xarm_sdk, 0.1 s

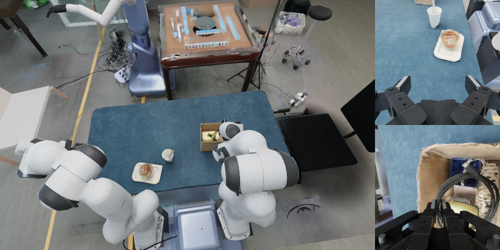R 464 -268 166, 51 -8 -86, -85 8 -52, 8. L 340 527 221, 1 -71 -71, -100 -2 1, 85. Camera -101 -3 1233, 50 -3 -86, -11 -99 -3
right.set_servo_cartesian([464.2, -268.3, 166.1, -148.9, -1.8, -96.3])
right.set_gripper_position(75)
left.set_servo_cartesian([339.6, 527.4, 221.1, 179.2, -45.1, -88.0])
left.set_gripper_position(846)

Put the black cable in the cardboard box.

right.set_servo_cartesian([467.9, -265.5, 164.8, -148.1, -0.2, -96.4])
right.set_gripper_position(25)
left.set_servo_cartesian([339.6, 527.4, 221.2, 179.2, -45.2, -87.9])
left.set_gripper_position(850)
